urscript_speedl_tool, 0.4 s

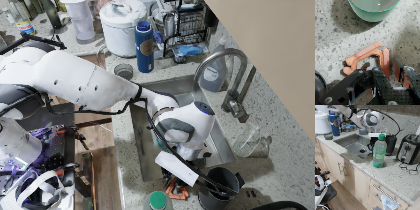R 52 794 250, -24 90 -36, -82 0 57, 26. Camera 822, 0 79 62, 100 0 0

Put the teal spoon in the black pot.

speedl(in_tool([-0.116, 0.096, -0.033, 0.31, -0.10, -0.78]), a=5)
rq_move(70)
